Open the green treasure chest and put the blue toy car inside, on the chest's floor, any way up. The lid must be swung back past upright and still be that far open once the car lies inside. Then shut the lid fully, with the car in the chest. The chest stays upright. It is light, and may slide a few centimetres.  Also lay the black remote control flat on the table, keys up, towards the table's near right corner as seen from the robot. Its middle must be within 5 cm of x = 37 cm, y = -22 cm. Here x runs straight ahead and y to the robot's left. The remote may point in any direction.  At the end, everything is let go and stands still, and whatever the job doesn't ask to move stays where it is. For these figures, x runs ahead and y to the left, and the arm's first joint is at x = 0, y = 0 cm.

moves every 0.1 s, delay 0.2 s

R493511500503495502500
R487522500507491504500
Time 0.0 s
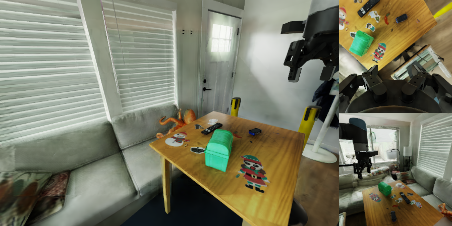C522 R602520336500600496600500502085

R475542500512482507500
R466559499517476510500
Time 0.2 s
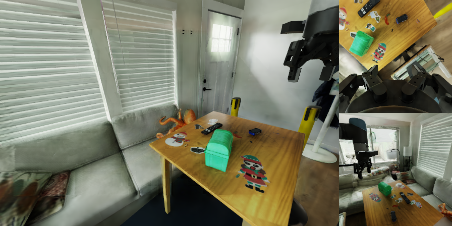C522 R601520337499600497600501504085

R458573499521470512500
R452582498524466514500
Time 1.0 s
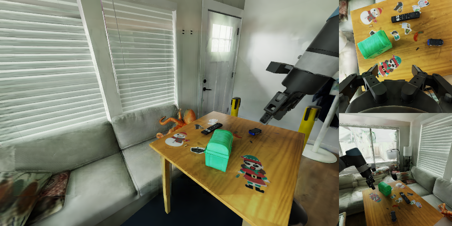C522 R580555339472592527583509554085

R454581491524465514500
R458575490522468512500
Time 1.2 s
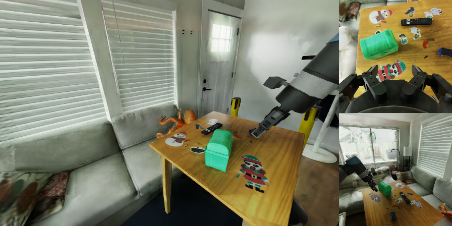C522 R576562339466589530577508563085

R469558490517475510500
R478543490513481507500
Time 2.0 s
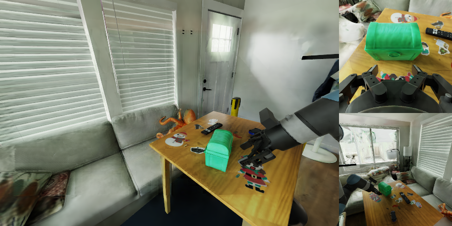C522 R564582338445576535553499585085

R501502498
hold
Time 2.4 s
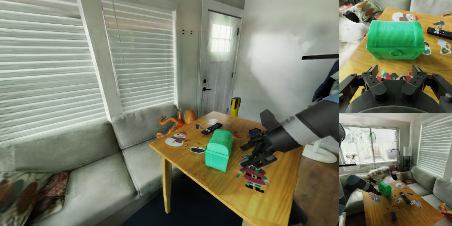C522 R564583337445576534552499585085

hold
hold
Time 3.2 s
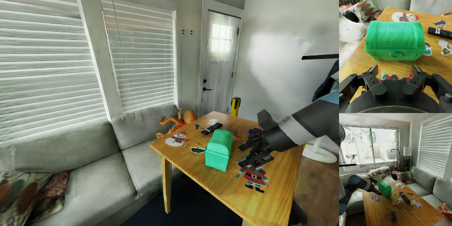C522 R562583338445577534553500585085

R485485509
R489479507
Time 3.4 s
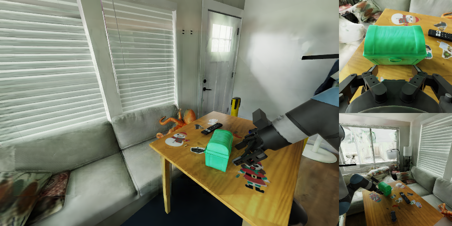C522 R559583340446577534553500585085

R490474506
R491471506
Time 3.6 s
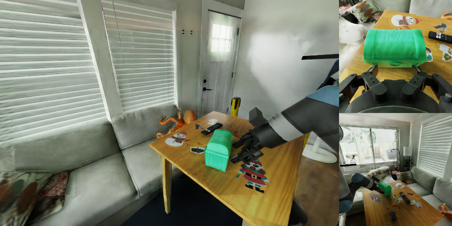C522 R557582341446577534553500585085

R488466508
R485463510
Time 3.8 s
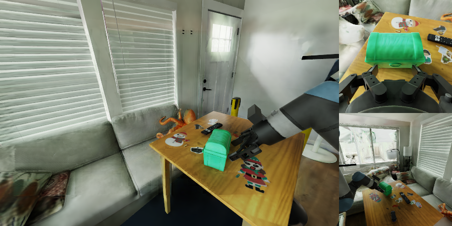C522 R556579342446577534553500584085

R479462513
R475462515
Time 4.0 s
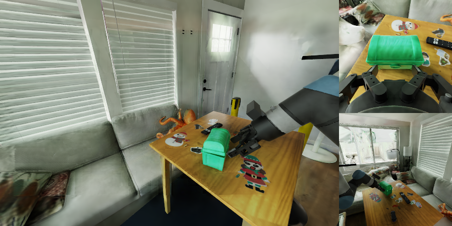C522 R555575342446577534553500584085

R471465517
R468467519
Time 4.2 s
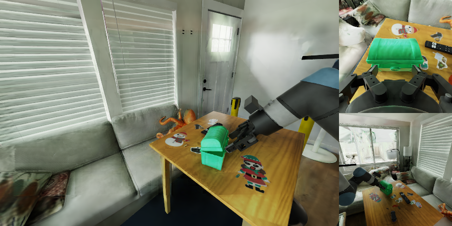C522 R553571344446577534553500584085

R464473521
R462478523
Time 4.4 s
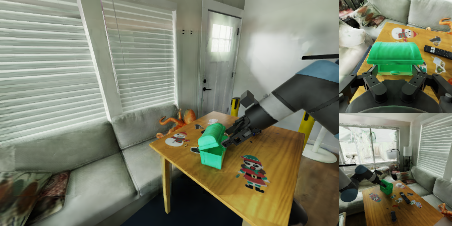C522 R549567346446577534553500584085

R461484524
R461489524
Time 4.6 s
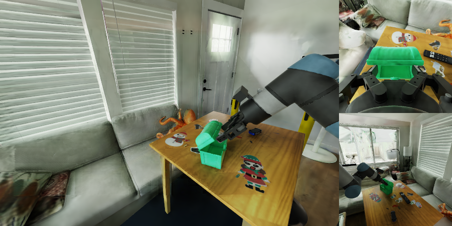C522 R545564349446577534553500585085

R470493518
R479496512
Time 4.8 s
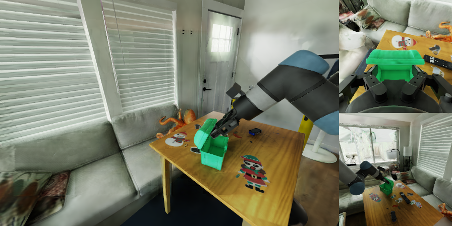C522 R541562352446577534553500585085

R488498507
R493499503
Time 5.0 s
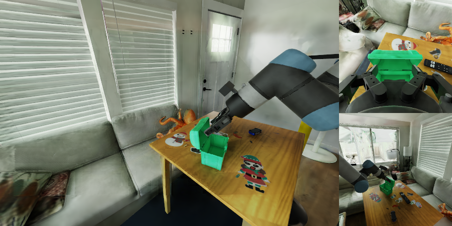C522 R538562353446577534553500585085

R497500502
hold
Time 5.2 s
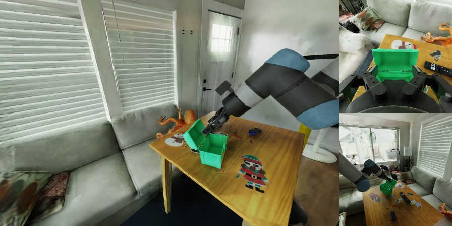C522 R536561355446577534553500585085

hold
R502500499
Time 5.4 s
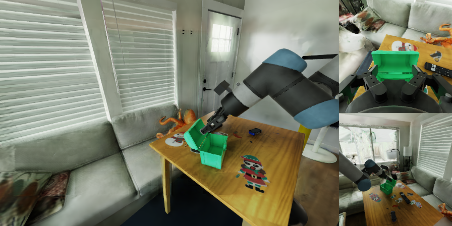C522 R535561355446577534553500585085

R502500499
R502500499
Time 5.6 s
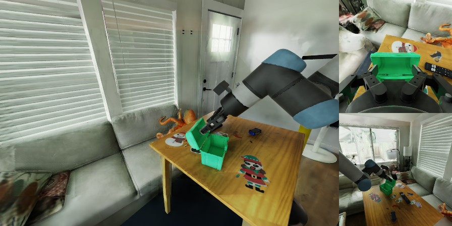C522 R535561355446577534553500585085

R502500499
hold
hold
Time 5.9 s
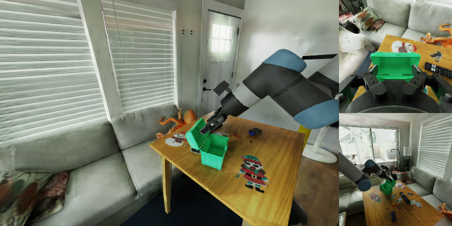C522 R536561355446577534553500585085

hold
hold
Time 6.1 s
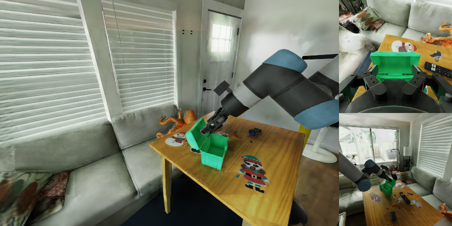C522 R536562355446577534553500585085

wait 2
R509498495
R519497490
R541499497500494500500
R559502506500487500500
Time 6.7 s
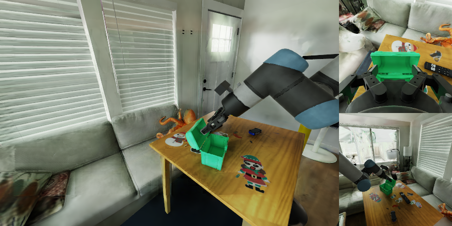C522 R537561354446577534553500585085

R575507521500479500494
R585511532500474501494
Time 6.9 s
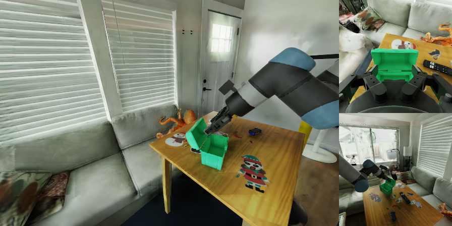C522 R542561354445577533551500586085

R590514540500470501491
R593515544500468502490
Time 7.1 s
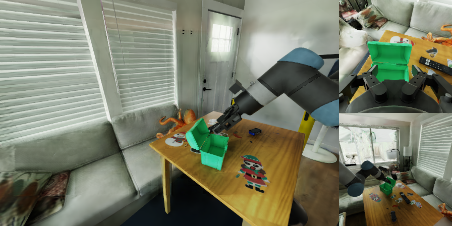C522 R551562356443577528543500590085

R595515546500467502491
R596515547500467503494
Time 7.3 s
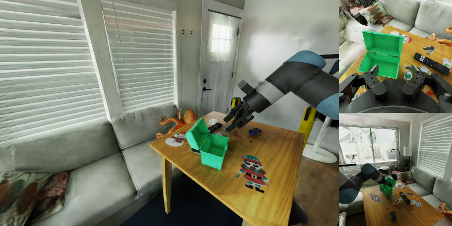C522 R562564362440577520531500595079

R596514549500467503492
R597514550500467503494
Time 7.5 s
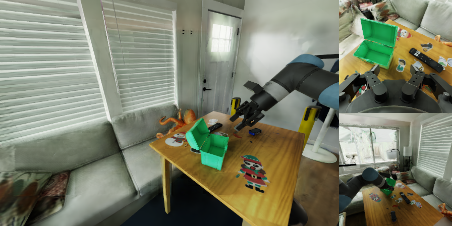C522 R571566365438577513521500598076

R598514550500466503492
R599514550500466503493
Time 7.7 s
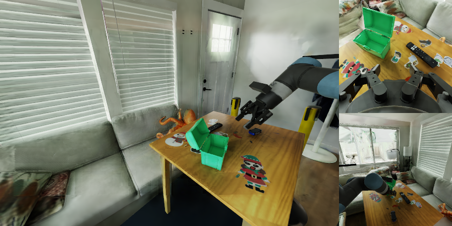C522 R585568373436577502504500600073

R595517547500465502492
R592520545500465502493
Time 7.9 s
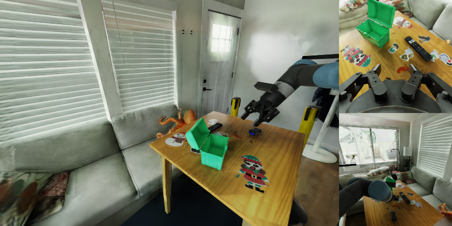C522 R597570379436576493490500599069

R567527533500473502495
R543533521500481501500
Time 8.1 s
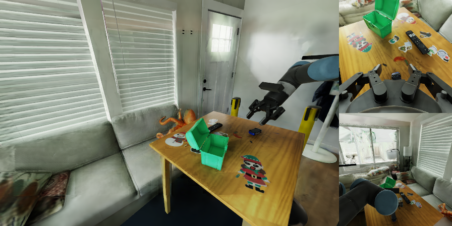C522 R606571383436576487479500598067

R523528512499489501500
R511521506499494500500
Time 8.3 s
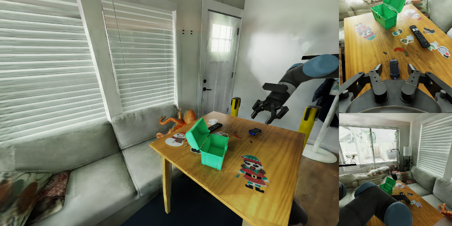C522 R616575388439576477465499594063

R505513503
R502508502
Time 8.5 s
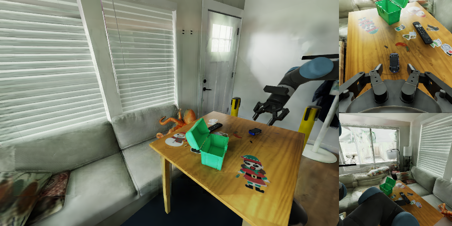C522 R618578389439575475461499592063

R501505501
R501503501
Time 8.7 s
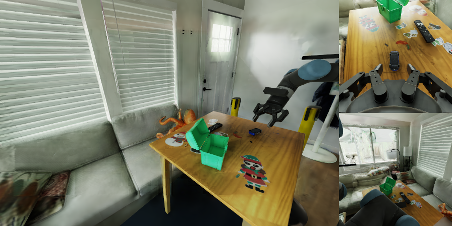C522 R619579389439575474460500592063

R501502501
hold
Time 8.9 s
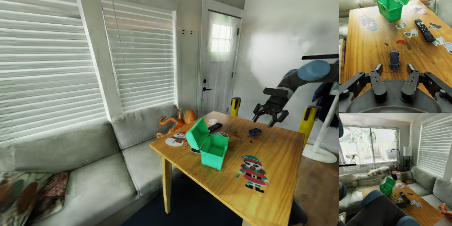C522 R619580389440575474460500592063

hold
hold
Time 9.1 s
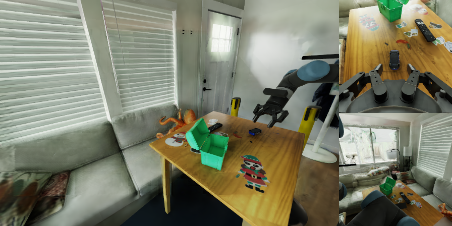C522 R619580389440575474460500592063

hold
hold
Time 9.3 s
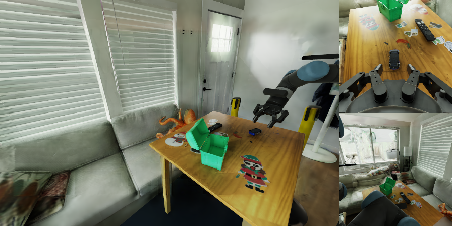C522 R619580390440575473460500592063

R499507498
R498514496
R495520495
R491524493
R492520494
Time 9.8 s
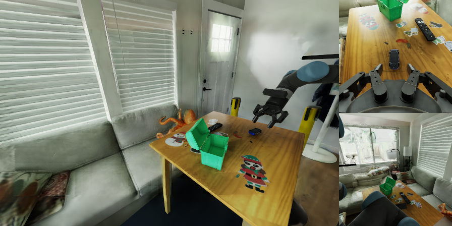C522 R619582389440575474460500592063

R493514495
R496509496
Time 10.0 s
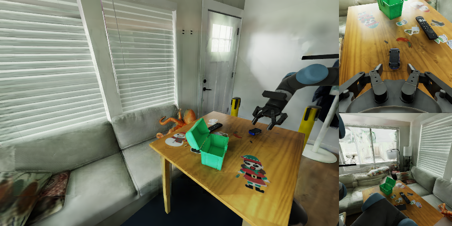C522 R618585389440576474460500591063

R497505497
R498503497500500501460
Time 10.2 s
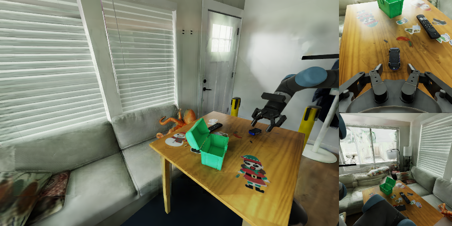C522 R618586388440576474460500591063

R499501498500500501460
R499500499500500501460
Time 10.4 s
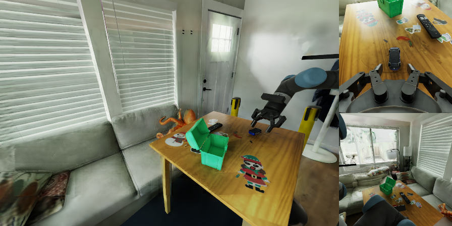C522 R617587388440576474460500591063

hold
R500499500500500500460
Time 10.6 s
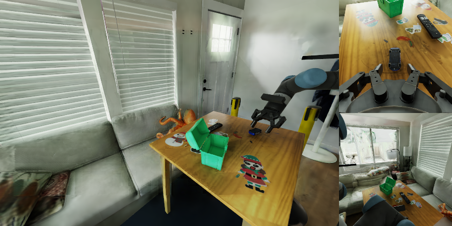C522 R617587388440575474460500591055

R501499500500500500461
R501500500500500500472
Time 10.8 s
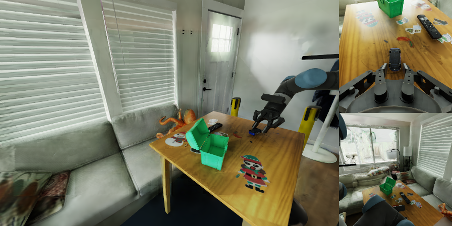C522 R617587388439575474460500591028

R501500500500500500472
R501500500500500500472
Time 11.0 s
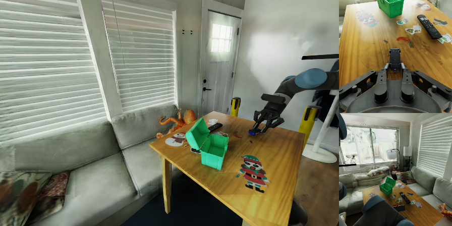C522 R617587388439575473460500591028

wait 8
R496489498502499498490
R492478496503497496490
R478461488507492492490
R466447481510489488490
